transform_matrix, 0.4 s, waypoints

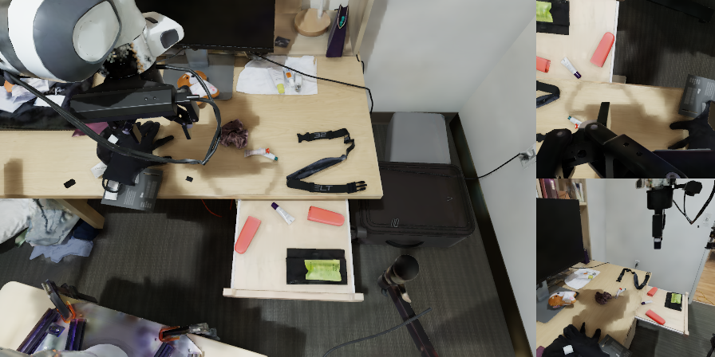R 427 -55 397, -11 -10 -99, -33 94 -6, 87. Camera 136 -326 928, 43 11 -89, 25 -97 0
matrix: -0.939 -0.325 -0.110 0.427 -0.315 0.944 -0.099 -0.055 0.136 -0.058 -0.989 0.397; gripper: 0.087

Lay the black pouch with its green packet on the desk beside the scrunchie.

matrix: -0.685 -0.720 -0.111 0.414 -0.716 0.693 -0.081 -0.187 0.135 0.024 -0.991 0.287; gripper: 0.088
